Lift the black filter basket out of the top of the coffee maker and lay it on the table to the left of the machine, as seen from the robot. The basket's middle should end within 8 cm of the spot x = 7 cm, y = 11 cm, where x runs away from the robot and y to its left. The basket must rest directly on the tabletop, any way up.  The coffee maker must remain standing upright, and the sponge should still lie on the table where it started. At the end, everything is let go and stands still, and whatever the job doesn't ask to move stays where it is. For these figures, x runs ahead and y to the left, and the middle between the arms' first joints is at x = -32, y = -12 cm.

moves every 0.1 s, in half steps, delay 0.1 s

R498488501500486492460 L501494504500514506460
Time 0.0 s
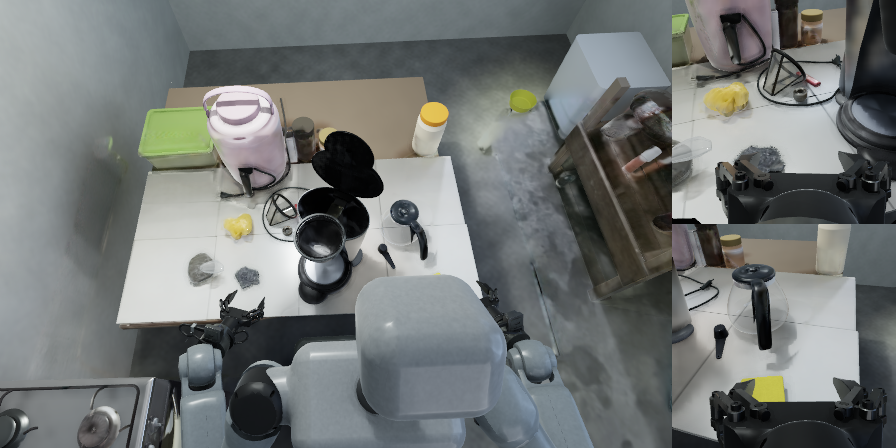C563 R597781338474559577595500532090e620713190 L434780330519558580597501476090e437737187

R497476503502472484460 L502488509501530513460
R498466506503466480460 L494484513502534517460
R498464506501468480462 L494484513502534517463e409458529
R494460509501468480474 L496480515502534515475e410456534
R487458509503466480487 L496480514500534515487
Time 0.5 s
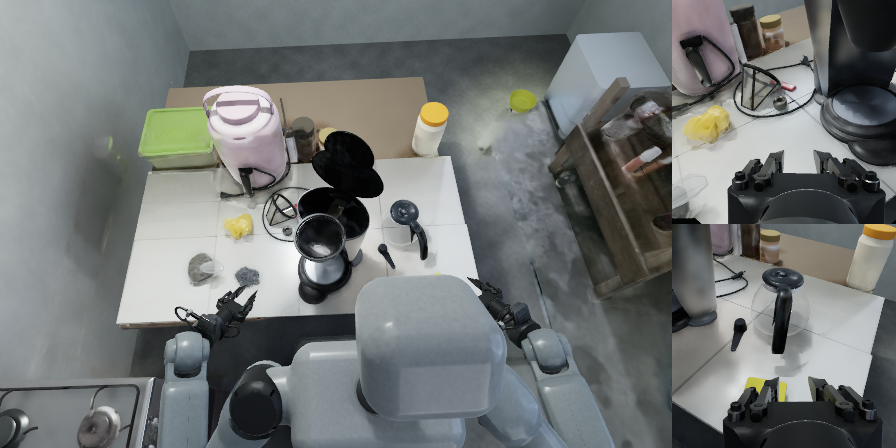C563 R595774339464562570584488554030e628708195 L435776333533559573586512451031e420732192

R483456510503466480500 L497478518502532517500
R483456510503466480500 L497476520504532518500
R478454513503466480500 L499472518504534516500
R475454514503466480500 L497472520504534516500
R469456514503466480500 L498470522504534518500
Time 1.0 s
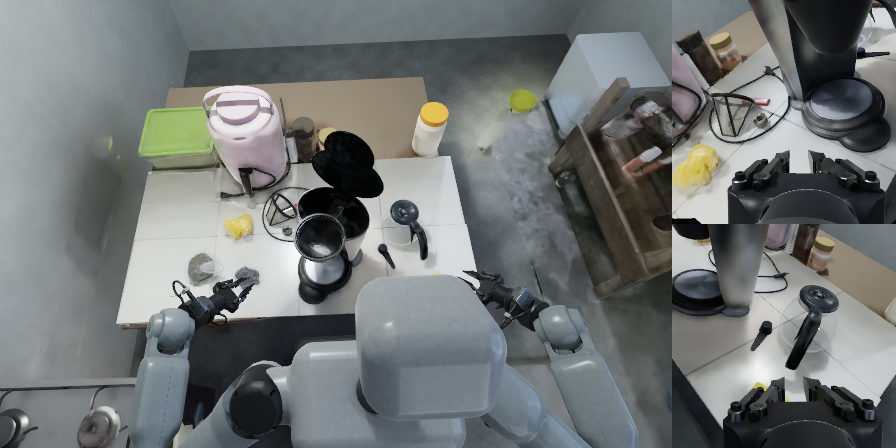C563 R590763341455567559560474575023e638704205 L436769337546563562564524427023e403724204

R465456515503466480500 L500468523504532518500
R459456514503466480500 L502466521505532518500
R458458516503466480500 L502466521505532518500
R454458517505466481500 L502466521504532516500
R452458518505466481500 L504464522504532518500
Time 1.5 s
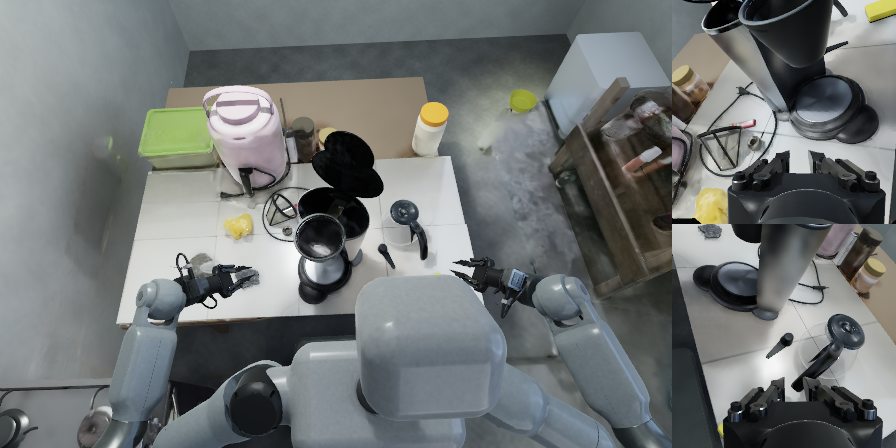C563 R580753343452574546531465589023e650702222 L437761342553569549534535413023e390717219

R446460516505464483500 L507462521505532518500
R443460518505464483500 L509462521505534518500
R441464517503466480500 L509462519505532518500
R439464519503464480500 L513460520505532518500
R435466518505462483500 L518460517505532518500
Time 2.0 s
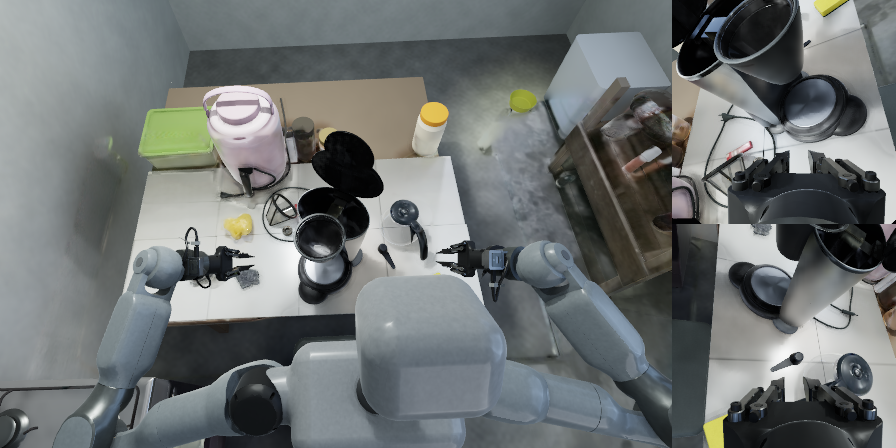C563 R568744346453582533497461592023e658698248 L440752347554576535500541409023e382707236

R433468517505464483500 L518460517505532518500
R432470515503466482500 L522460516505532520500
R430470514505464481500 L525460515505532520500
R428472514505464481500 L530460512505532520500
R426474513503464482500 L530464512505530520500
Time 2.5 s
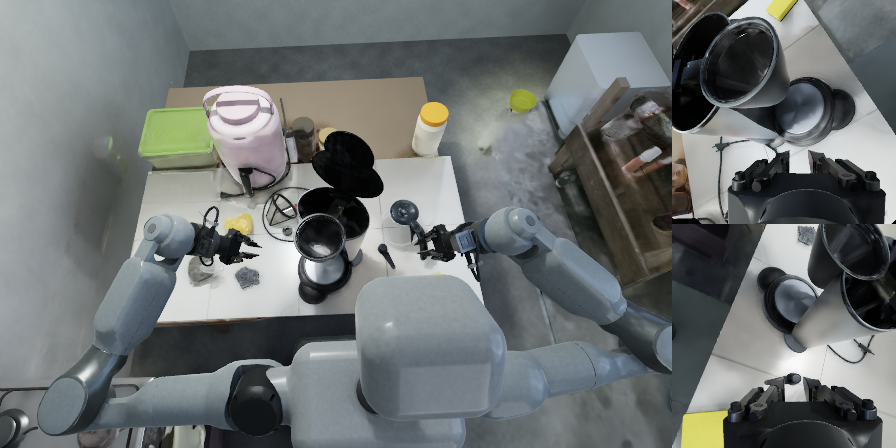C563 R553737349459588522463462585023e657692281 L446742351549585522465542416023e379694253

R424478513503464482500 L536466512505532520500
R424480513503464482500 L539468510505532520500
R423484508503464482500 L542472507504530522500
R423486510503466480500e424416589 L544474506502530521500
R451492505503478488500e451424545 L528484503501520511500
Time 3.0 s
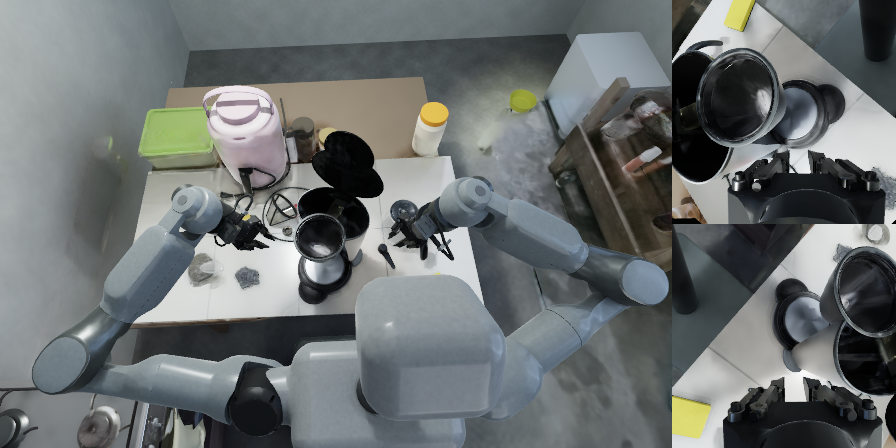C563 R535733352468594512434469568023e644681309 L456734353537592513436535432023e381680270

R455490506504480486500 L528488503503518511500
R442492507502474484500 L538490504503524519500
R451496503503480488500 L532490503503520513500e526436534
R456500503501482490500e442434522 L529494502501518511500e529436524
R455500504501478488500e435422518 L527500501500518515500
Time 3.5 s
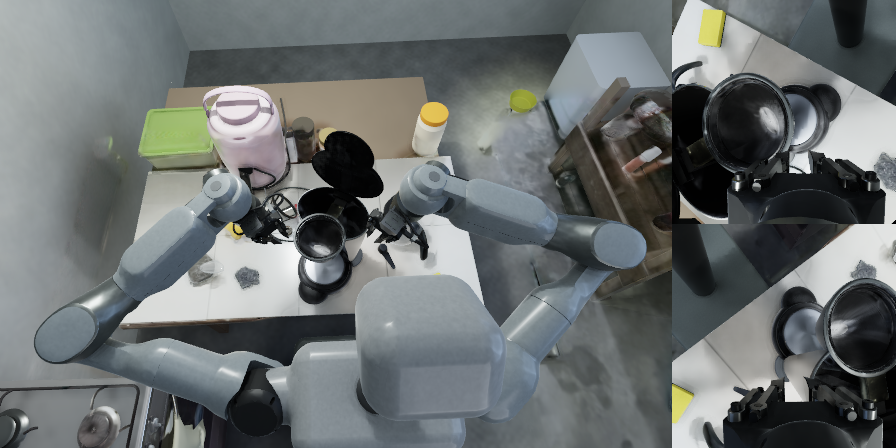C563 R523731353476597508419475553023e629667322 L465731354527596509421528446023e386668281

R456498509504480486500 L533498501500518515500
R472498503502488492500 L518498501500510506500
R478502498502490494500e463454500 L516500502500508506500e523456508
R477504500502490494500e458444495 L516502500500510506500e529446508
R480502505502492492500 L514500502502510509500
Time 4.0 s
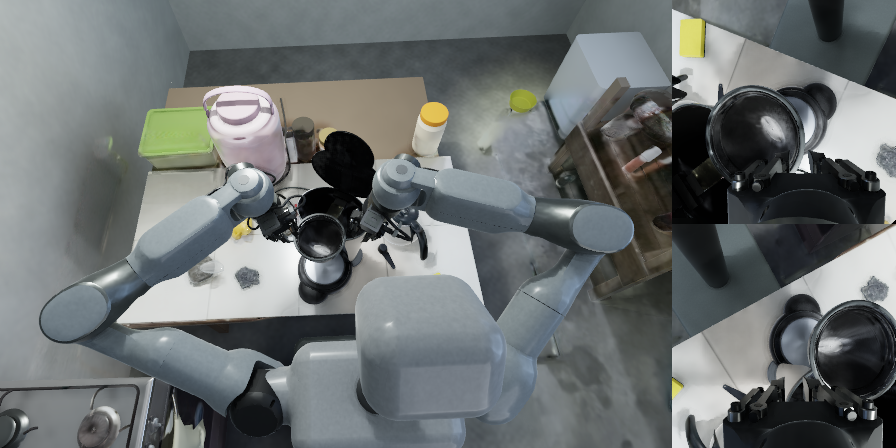C563 R514731353482598506411481541023e617654324 L471731354520598506413521456023e393657287

R482502504502492492500 L510502501500506506500
R485502500502494494500e466464495 L510500501501506504500
R488502499501494496500e470458488 L510500501501506502500e522466502
R491500504501496496500 L510500501501506504500e525460499
R489500503501496496500 L504502499498504506500
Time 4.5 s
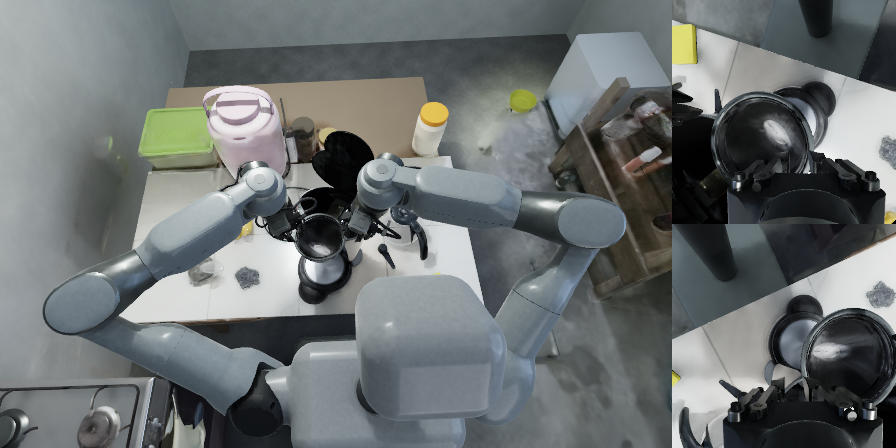C563 R511732353486599506408484536023e609645324 L474731355516599506409517462023e398649289

R487502501501494496500e473472493 L508502500499504504500
R492502500e475468487 L506500502
L504500501e512480495
Le510482494
hold
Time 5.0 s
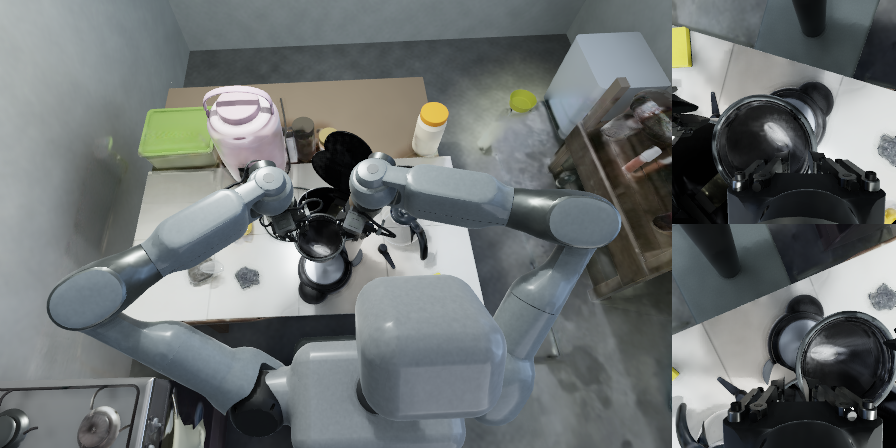C563 R509732354488599506407486533023e605641323 L476731354513599506408515464023e401645290

hold
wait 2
R490512499 L490514499
R480524499 L479528501
R482534497 L478538496
R488538499e476492504 L487538494
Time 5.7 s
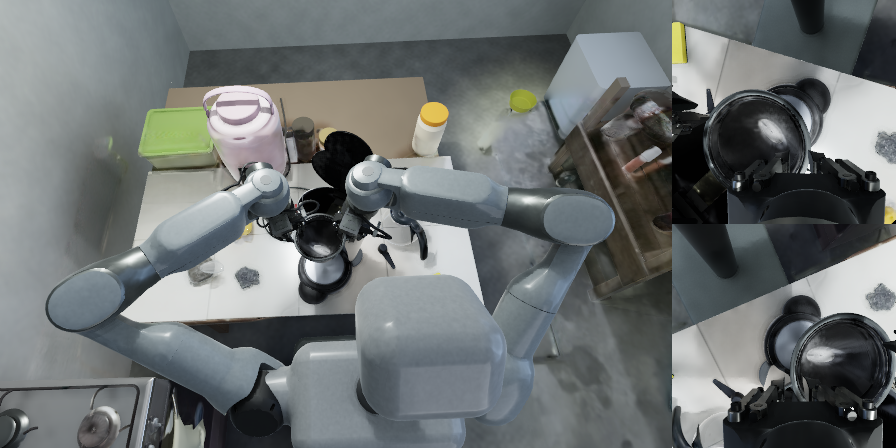C563 R506735354487599507407485533023e603641324 L473734355513599506408515464023e400646289

R496540499e481490501 L495538495e501498502
R502538499 L499540496e505496505
R502532499 L499532496
R503530497 L501528496
R510518492 L493516494
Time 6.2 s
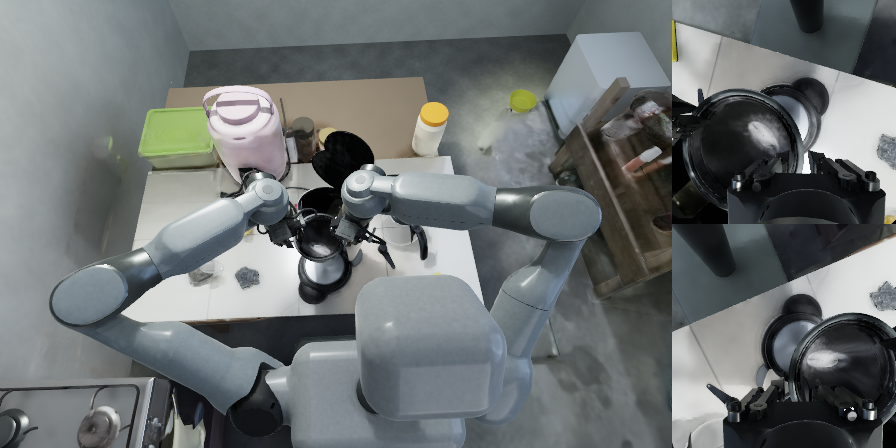C563 R505743354487599507407486533023e599641325 L472743355514599506408515464023e400647290

R517508490 L484506491
R514494495 L487494494
R509486498 L490488497
R509474498 L490476497
R508466500 L492466500
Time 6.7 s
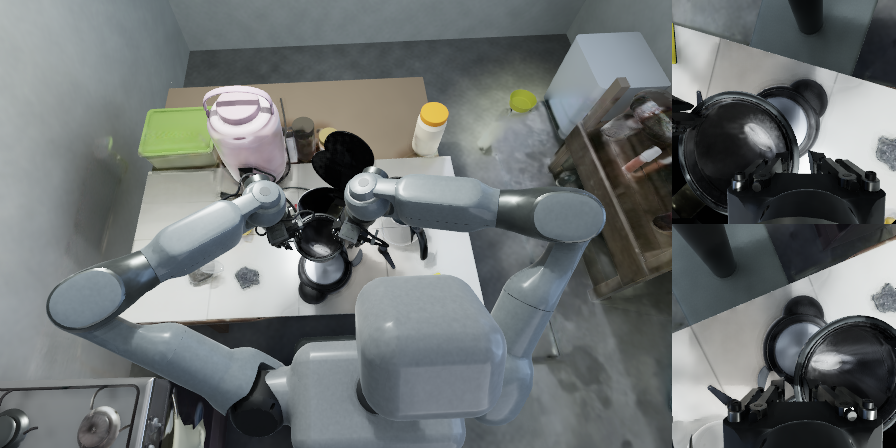C563 R506742353486599506407485532023e601641324 L471742354514599505408515464023e399647289

R508478502e496480484 L504478507501500502477
R505494503e493482488 L517496515501500502477
R509502505 L510504509499500502487
R503500503 L501502502
R497498503
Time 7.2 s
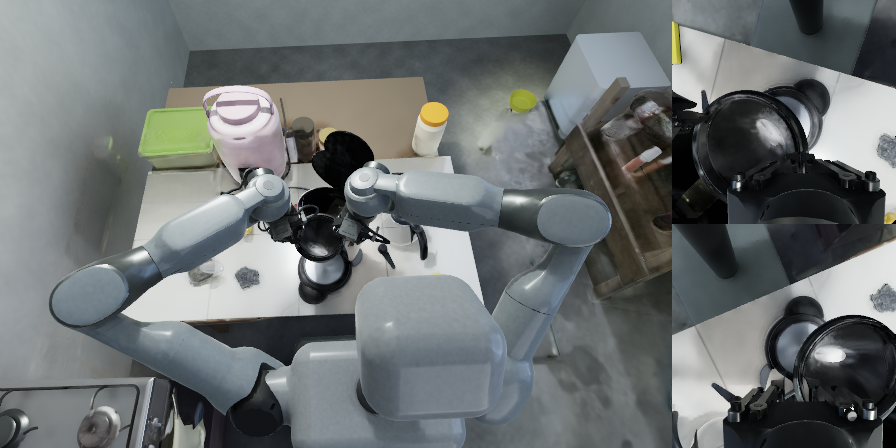C563 R506739353487599506407486533023e600638322 L473739355514599505408515464003e401645290

R498490501 Le507488498
R498484499 Le509488498
R496480501
R498484501e491484487
R498486501e491482487
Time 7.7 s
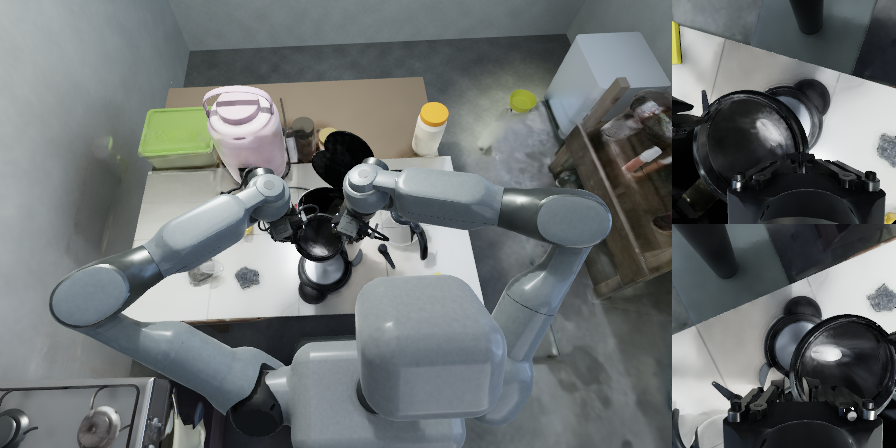C563 R506736353487599506407486533023e600637321 L473739355513599505408515464003e402644289

R501488502
R499488502
R500488500
R498492499
hold
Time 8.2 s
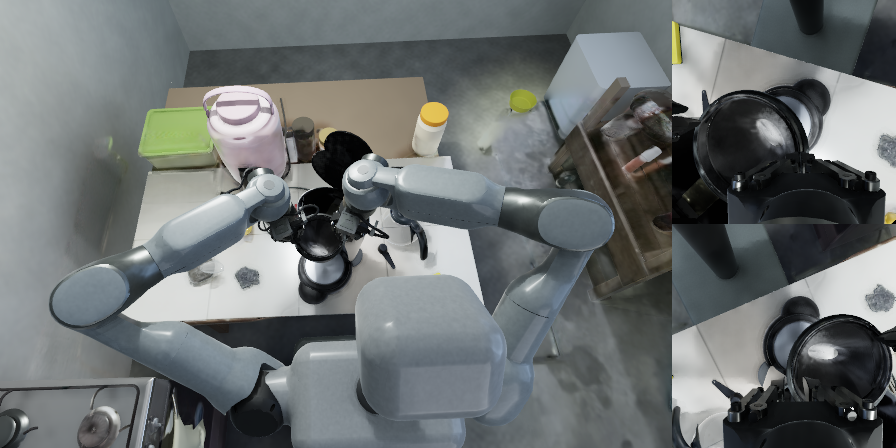C563 R505733354487599506407486533023e599634319 L473739355514599505408515464003e402644289

Re495492495
Re495492495
hold
hold
hold
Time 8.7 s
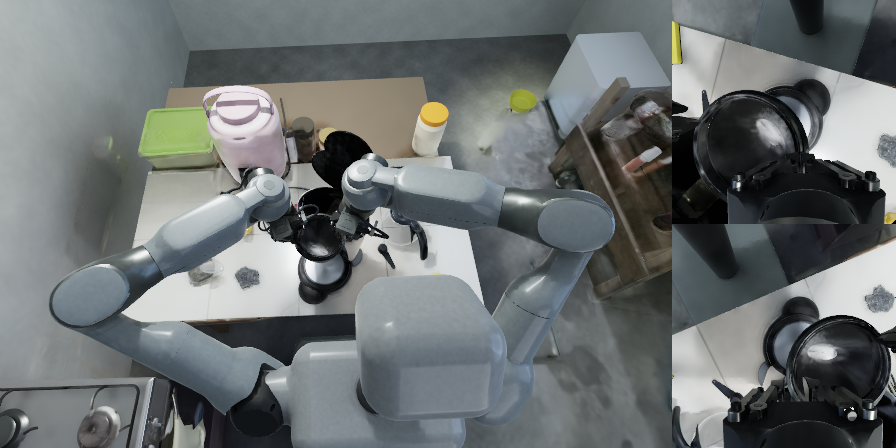C563 R505733353487599506407486533023e599633318 L473739355514599505408515464003e402644289

R509472498502506507500 L500486500
R518444495506510516500 L500472500
R521434493507510519500 L499470502
R537448485508512517500 L495460503503500497498
R553460481507512519500 L492450500504500493498
R551468481506510516500 L493452502504498493498
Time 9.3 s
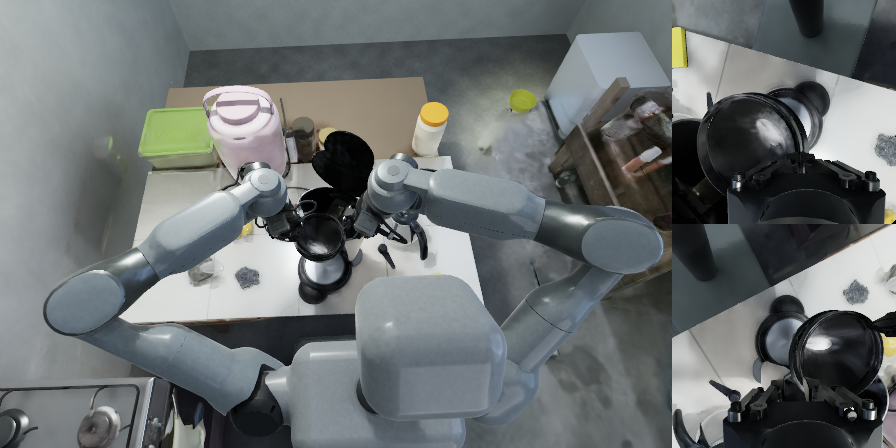C563 R511722351477596513412473540023e613634309 L473731354515599505408516465003e401643286

R545482485508512517500 L489452501506498485498e475510454
R539494486510512517500 L484452500510500480498e462524442
R535500485508510517500 L482458499509498482498
R526500488505508512500 L483472495506500485498
R521502491504506509500 L481482495503500488498
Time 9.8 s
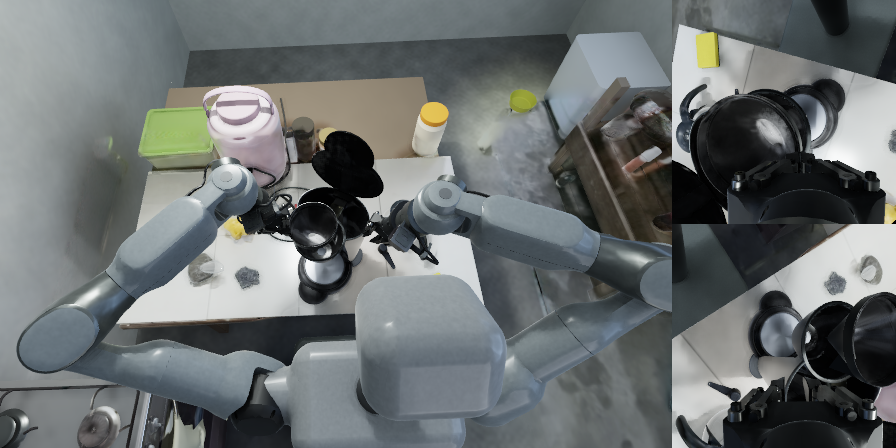C563 R521719348465591523421459545023e632641297 L469720354529595512411531466003e394648275

R517502492504504507500 L480488497502498492498
R515504492504504507500 L484488498504500493498
R510502494503504505500 L486490498504500493498
R508502494501502504500 L488494499
R507502496503502505500 L490494499501500496498
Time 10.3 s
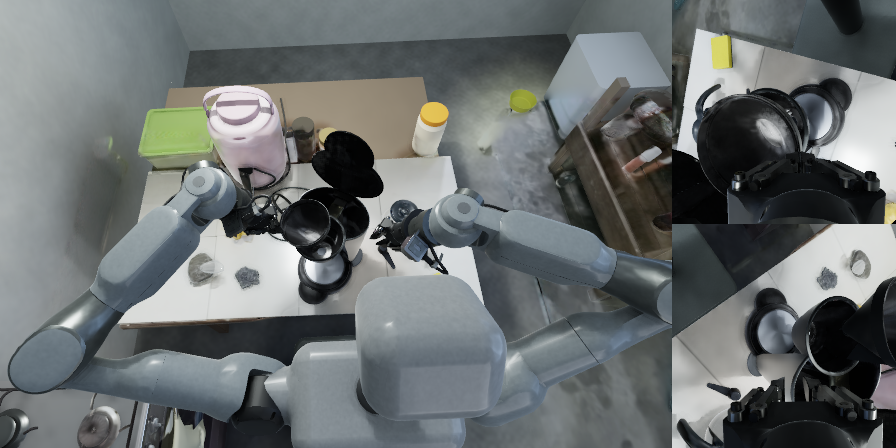C563 R524719347461588527425453547023e639647292 L466717353535592514414538467003e388655269

R507502496 L490494499
R508502494501502502500 L488494499502498494498
R505502495 L492494500
R503502497 L496498499e500500494
hold
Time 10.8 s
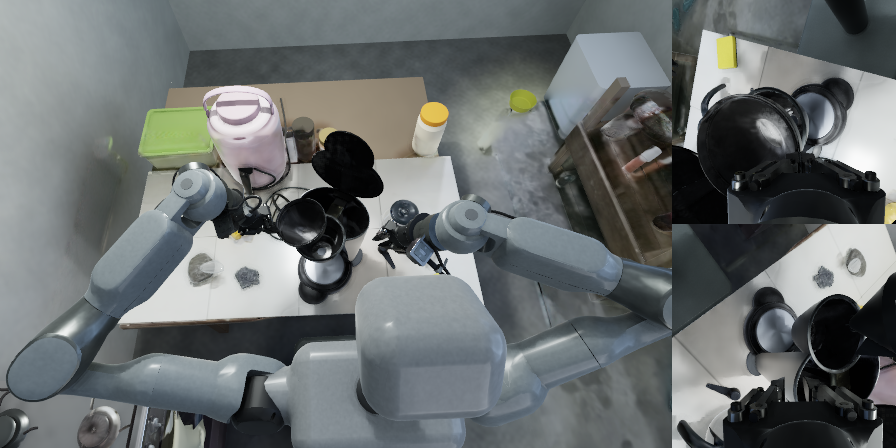C563 R526720346460587529427451548023e642650290 L464715353538591515415541467003e386658266

hold
hold
hold
L485504494501488490498
L470508488501476480498
L459514483502472476498
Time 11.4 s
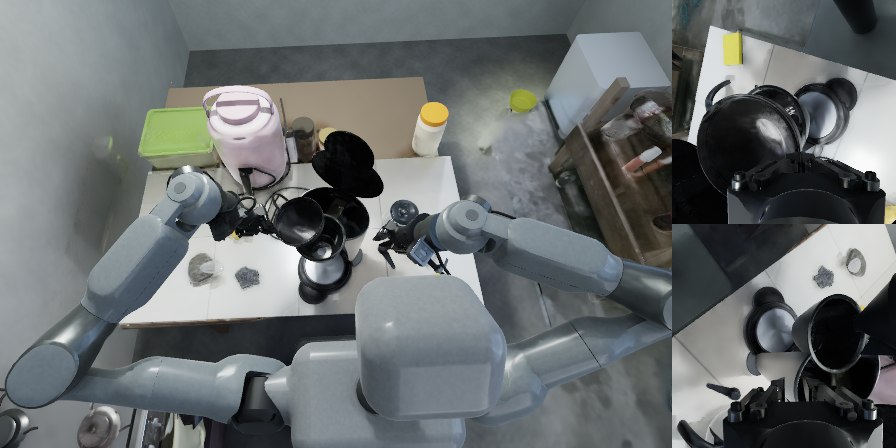C563 R526720346460587529427451548023e642650290 L461715353542589518420546462003e385664263

L460512481502472478498
L459514483502472478498
L457514484502472476498
L457518482503472474498
L457518484503472474498
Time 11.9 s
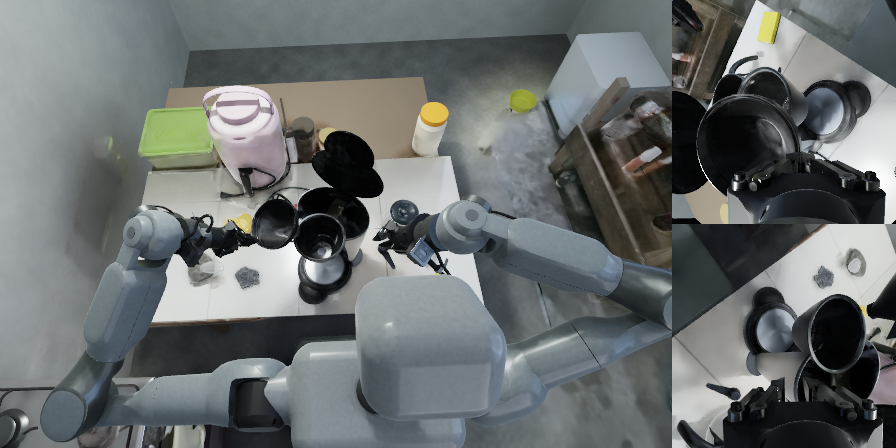C563 R526720346460587529427451548023e642650290 L449720348553579532444561443003e380701250

L462530481502472476498
L458544478502470478498
L473556478502472478498
L483564479502474478498e563578411
L496542484502484486498e536526427
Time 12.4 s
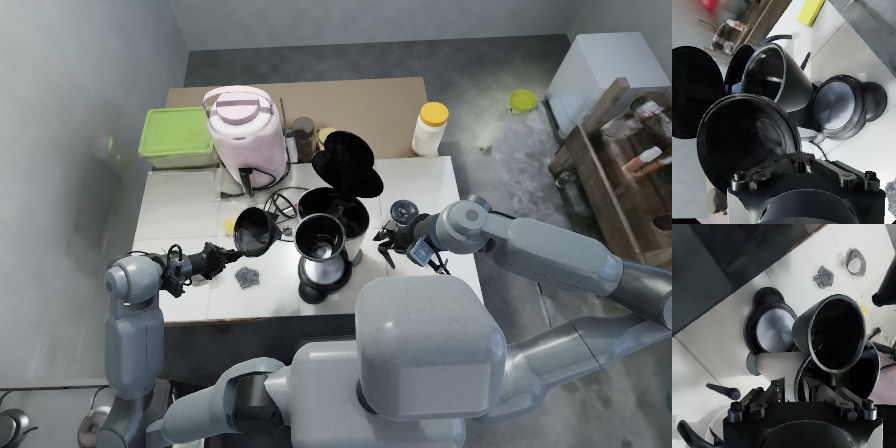C563 R526720346460587529427451548023e642650290 L439730344558565549475571435003e391733235

L498546483499484487498
L503558482500478484498
L507550483500482485498e547512426
L514548485502484486498e542492420
L513564483500480484498
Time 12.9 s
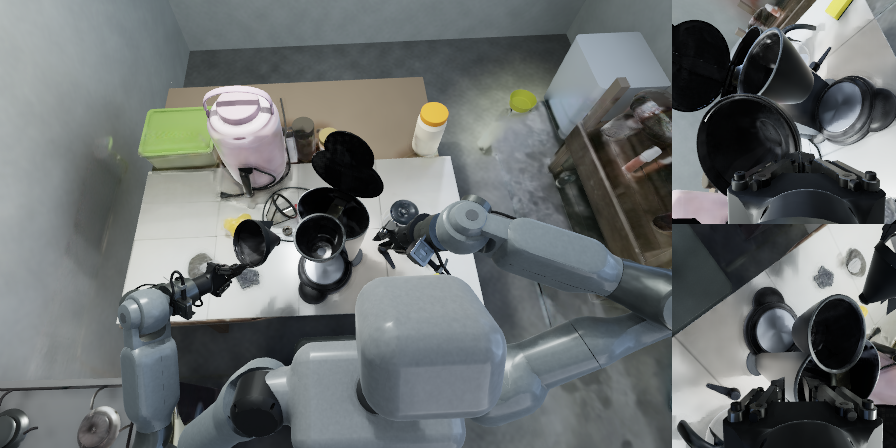C563 R526720346460587529427451548023e642650290 L439743340557556560496574433003e405741217

L515556483498484485498
L520550487500484485498
L522558489501478482498e578516440
L522554487500484484498e567508450
L522554487500484485498
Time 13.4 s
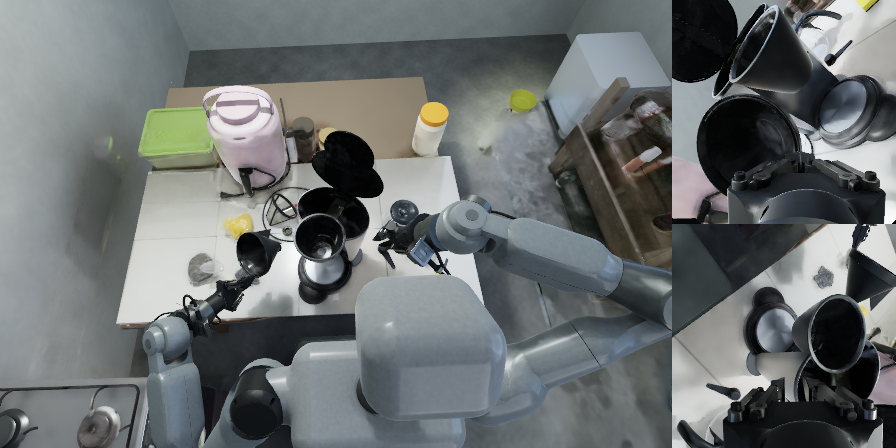C563 R526720346460587529427451548023e642650290 L442757337553548570519574435003e423746202

L523560490501478482498
L526552488500484484498
L525550492500484484498
L524560494501478482498
L523554492500482484498
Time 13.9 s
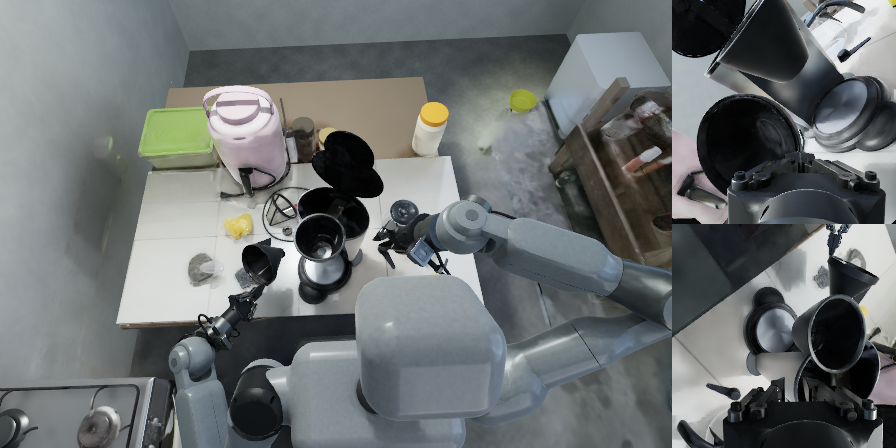C563 R526720346460587529427451548023e642650290 L446771335546540579540571441003e442749193

L524552494501484482498e536478473
L523560498501478480498e529472470
L523562490496484482498
L524558494498484483498
L521558499500480484498e525488486
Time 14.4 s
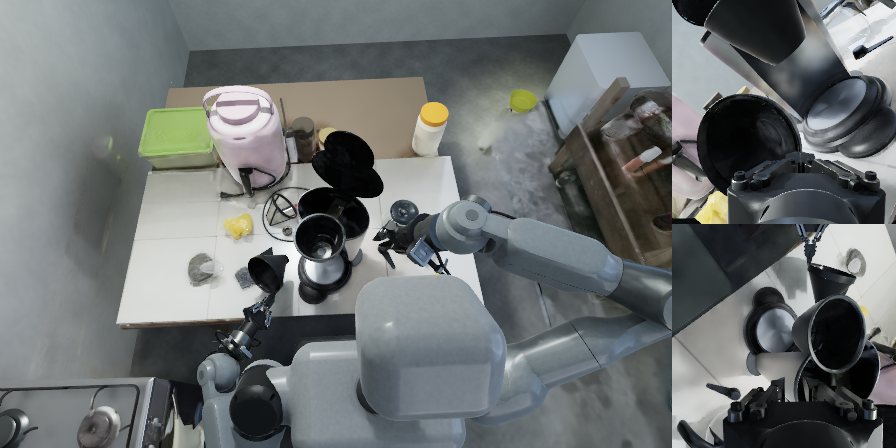C563 R526720346460587529427451548023e642650290 L451785334538533587559563450003e455746187

L523556498500482484498e500480485
L517550492498494493498
L510542494
L502532501e456490501
L502526501e440484498
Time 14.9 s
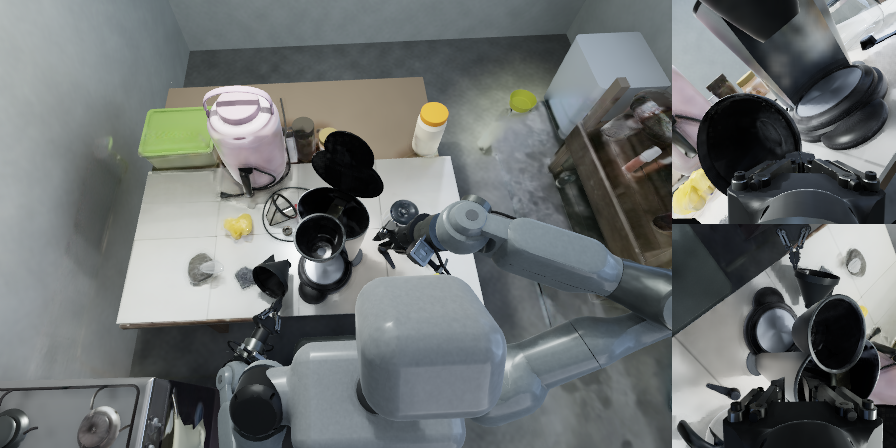C563 R526720346460587529427451548023e642650290 L454797334531529590569559457003e457745186

L505524495
L505518497
L504514501e462488502
L504512501e454486502
L505516495
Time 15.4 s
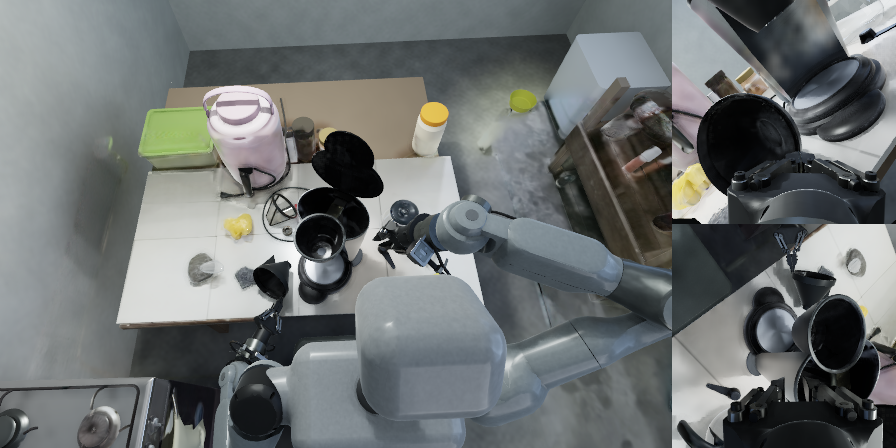C563 R526720346460587529427451548023e642650290 L454801334531529590569559457003e447743186

L503514497
L502510501
L502506501e479494502
L502502501e479492501
L502502499
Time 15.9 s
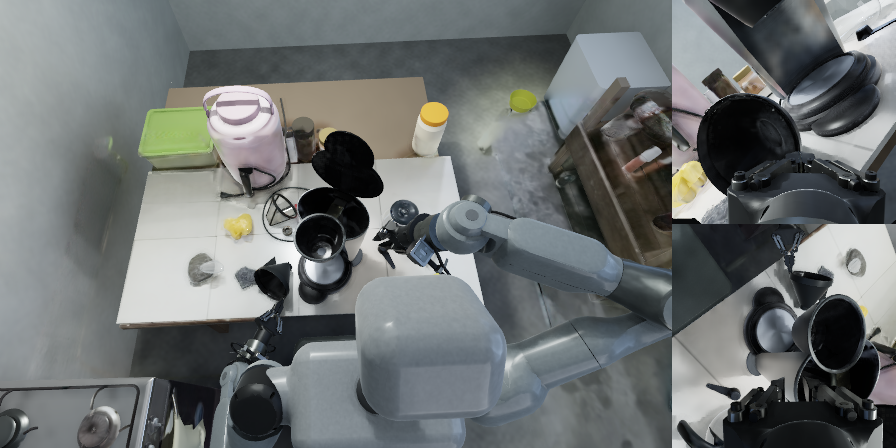C563 R526720346460587529427451548023e642650290 L455804334532529590568559457003e443742187

hold
hold
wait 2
L502500499501498498522
L502500501501498498522
L502500501500500500517
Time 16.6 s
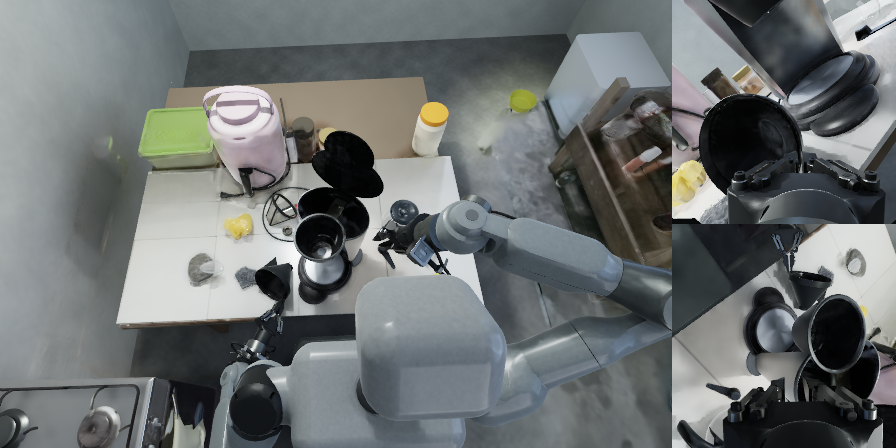C563 R526720346460587529427451548023e642650290 L455804334532529590569558457013e442741187

hold
hold
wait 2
L492492483
L484484467
L472468457
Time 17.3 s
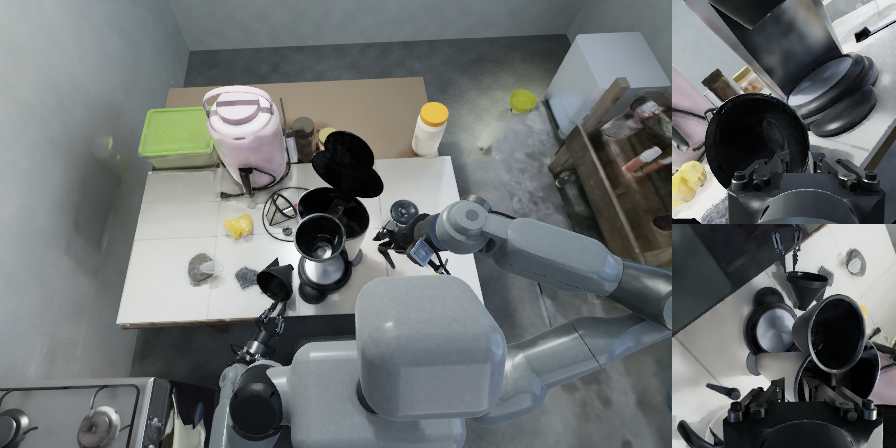C563 R526720346460587529427451548023e642650290 L454803332532529590569558457024e442739186

L466454456
L460438462e472424472
L457430468e467420475
L476454483
L493488494
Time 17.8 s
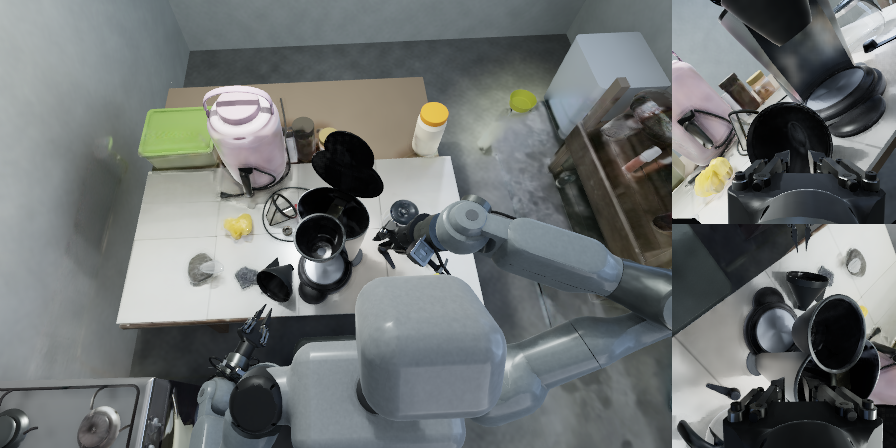C563 R526720346460587529427451548023e642650290 L445790323531529590569558457024e438724179

hold
hold
hold
hold
hold
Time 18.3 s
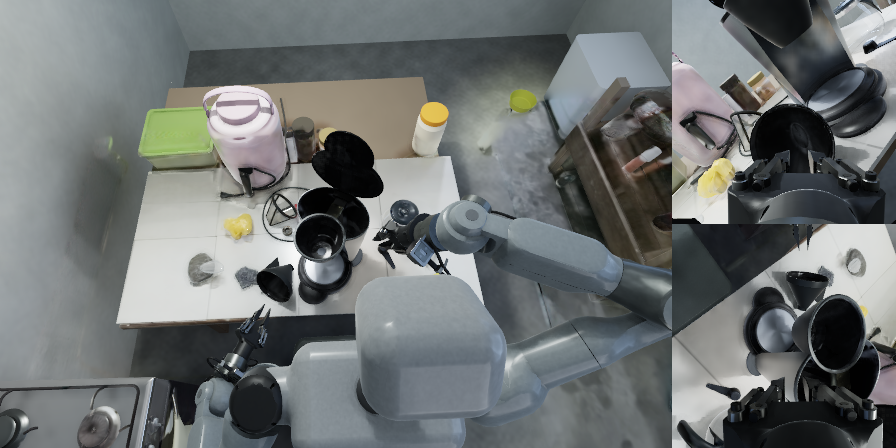C563 R526720346460587529427451548023e642650290 L445789322531529590569559457024e438722179

hold
hold
hold
hold
hold
